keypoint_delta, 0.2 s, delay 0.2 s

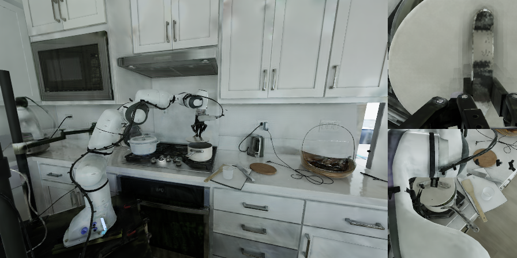R 35 231 1070, -7 98 16, -88 1 -47, 21. Camera 473, 0 17 99, 100 0 0

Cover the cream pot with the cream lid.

R516529498483500489518499510
